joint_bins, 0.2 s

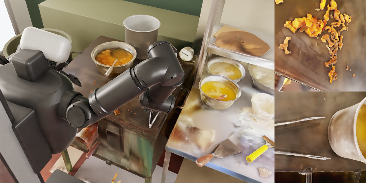R joints 24 -137 20 -139 -121 -23 -19, 426 -319 64, 63 9 -77, 14 -99 0, 58. L joints -12 54 -13 -148 63 73 -5, 334 77 73, 33 -62 -71, -89 -46 0, 92. Camera -446 -608 1006, 67 30 -68, 43 -90 2

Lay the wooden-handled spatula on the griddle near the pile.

126 127 128 128 127 129 129 157 128 128 128 128 128 128 128 255
